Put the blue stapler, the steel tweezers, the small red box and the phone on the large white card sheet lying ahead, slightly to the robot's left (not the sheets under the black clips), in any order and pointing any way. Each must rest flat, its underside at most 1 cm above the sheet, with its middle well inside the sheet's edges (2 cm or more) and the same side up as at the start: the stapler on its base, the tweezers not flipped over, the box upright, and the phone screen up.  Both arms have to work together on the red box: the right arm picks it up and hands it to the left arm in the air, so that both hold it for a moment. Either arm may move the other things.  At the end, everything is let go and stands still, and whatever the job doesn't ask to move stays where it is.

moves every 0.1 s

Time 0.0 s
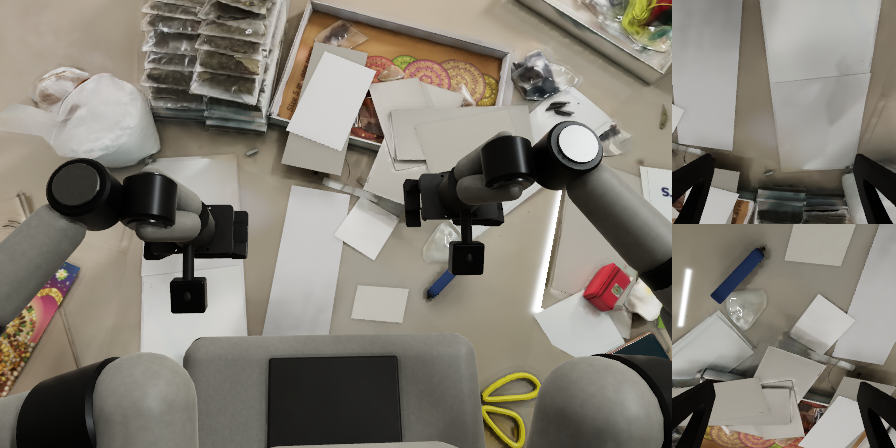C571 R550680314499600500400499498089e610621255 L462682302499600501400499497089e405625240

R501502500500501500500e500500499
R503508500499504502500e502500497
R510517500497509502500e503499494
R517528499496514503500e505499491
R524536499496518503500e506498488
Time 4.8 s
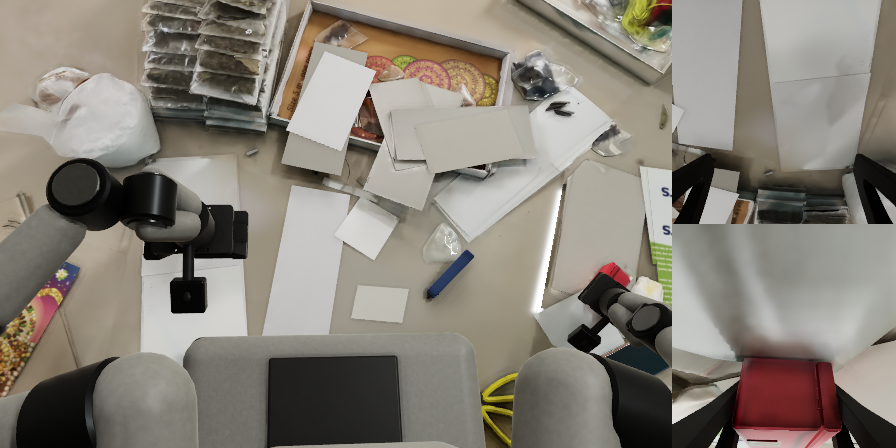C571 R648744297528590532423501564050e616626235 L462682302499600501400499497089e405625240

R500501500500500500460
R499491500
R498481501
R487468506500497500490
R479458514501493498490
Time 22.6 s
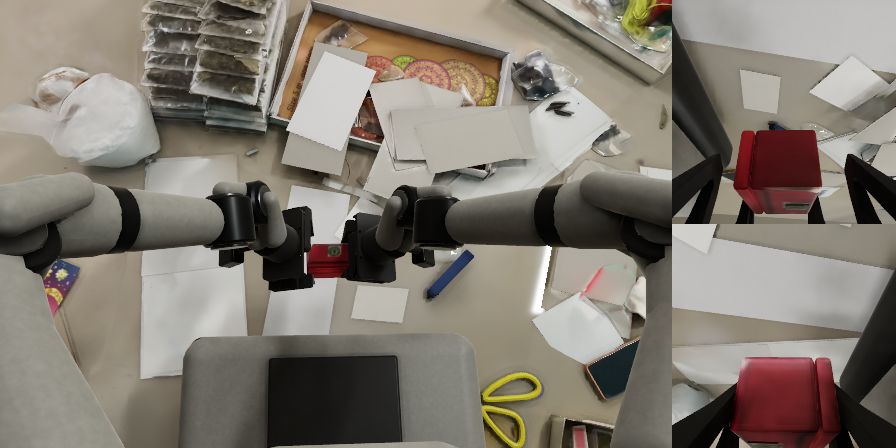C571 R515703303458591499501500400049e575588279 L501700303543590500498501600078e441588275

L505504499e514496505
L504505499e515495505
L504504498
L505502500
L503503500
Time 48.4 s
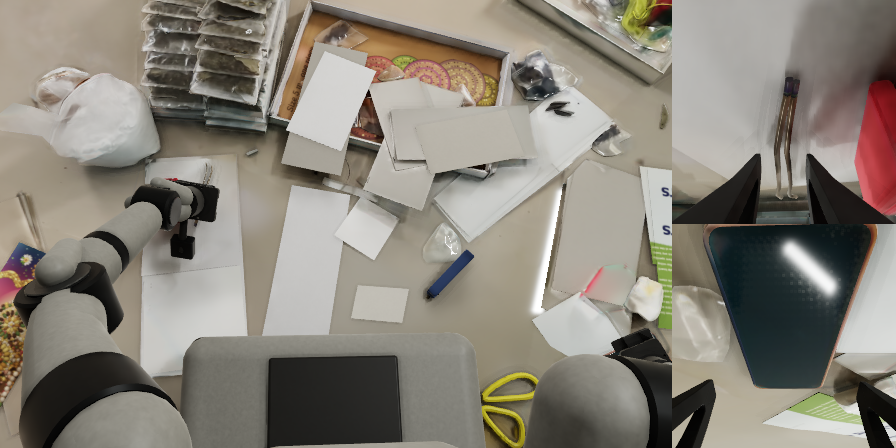C571 R658736262540590517461500592088e614611239 L446745347506590543401499516029e438634273

hold
L501500502
L501500502
hold
L500490500
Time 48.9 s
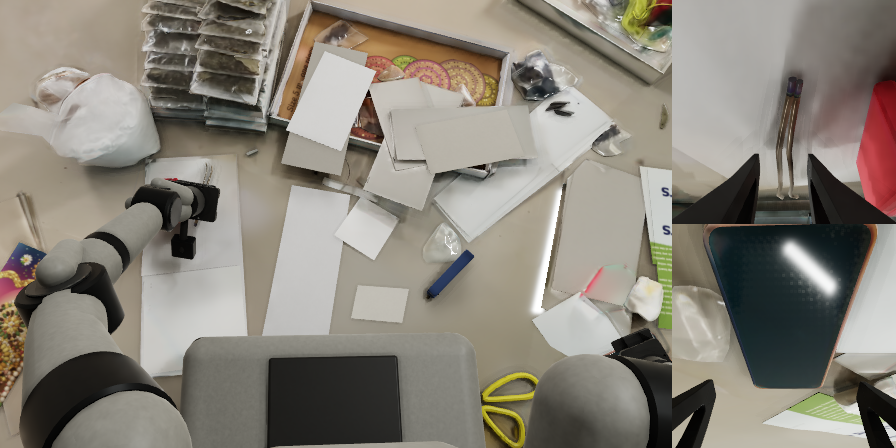C571 R658736262540590517461500592088e614611239 L447744347507590543401500516030e436633272

L499479500
L484467492499499501500
L465458488500497502500
L449460480500492503500
L444466476499488503500
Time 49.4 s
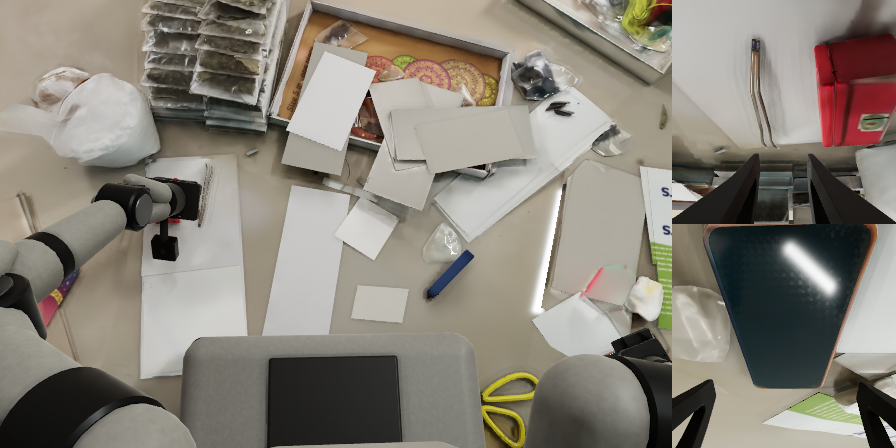C571 R658736262540590517461500592088e614611239 L439728341506590544401502511030e424619266

L447468474499487502500
L451468474500487501500
L450466475501487501500
L449466475500487502500
L451468474499487502500
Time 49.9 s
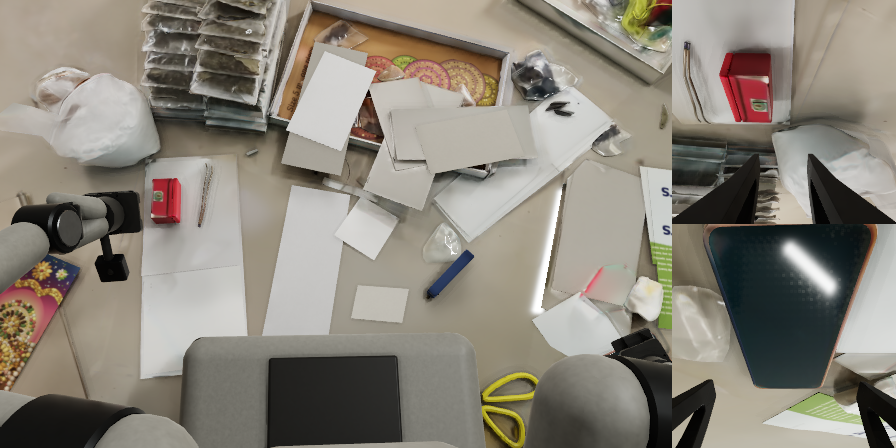C571 R658736262540590517461500592088e614611239 L417713329497590544401501490030e413603253

L454468474500488501500
L464475479500488501500
L471482483499487501500
L486491491499492501500
L497497495
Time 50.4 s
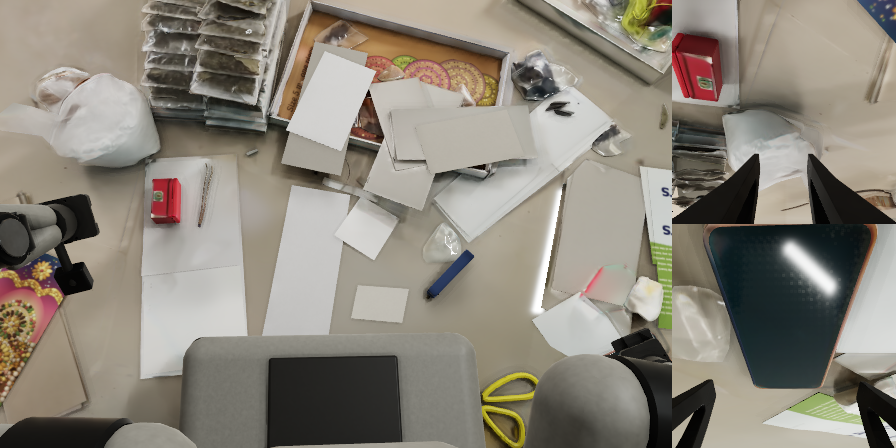C571 R658736262540590517461500592088e614611239 L404704322489590542404500474030e410595244

L500500495
L499501495
L498500496
L497500497
L498499498
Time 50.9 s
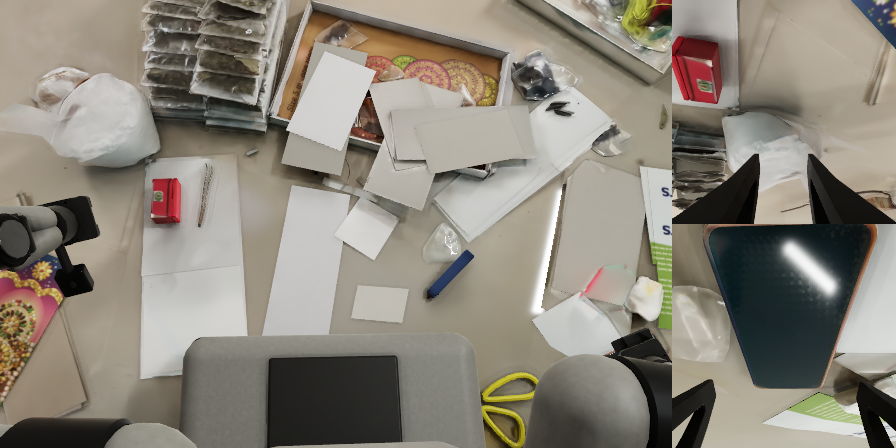C571 R658736262540590517461500592088e614611239 L404704321488590542404500473030e410594244

hold
hold
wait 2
R501505501
R502511502500499500500
R502515502500498501500
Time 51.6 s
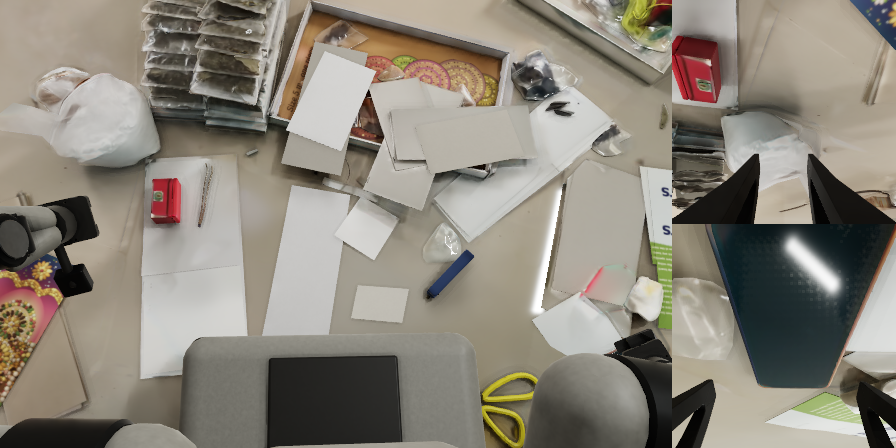C571 R660738262541590516461501592088e614613240 L404704321488590542404500473030e410594244

R497518503499497502500
R496515503
R496512503
R496510502
R497510502
